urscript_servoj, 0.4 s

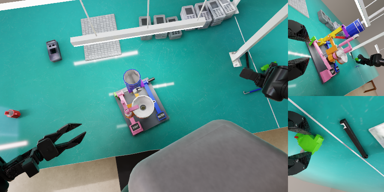R joints -68 -71 115 -82 -41 43 -25, 405 -709 28, 48 -65 -59, 56 -29 78, 40. L joints -10 83 -66 -75 15 -73 -6, 275 301 151, 37 -89 -28, -85 -20 -48, 36. Camera 168 51 861, 27 -6 -96, -21 -98 0
servoj([-1.1885, -1.2455, 2.0147, -1.4267, -0.7158, 0.7462, -0.4311]) # right
rq_move(143) # right
servoj([-0.1670, 1.4550, -1.1484, -1.3044, 0.2676, -1.2704, -0.1079]) # left
rq_move(157) # left

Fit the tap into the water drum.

servoj([-1.2591, -1.3205, 2.0158, -1.5384, -0.6676, 0.8166, -0.3939]) # right
rq_move(255) # right
rq_move(154) # left
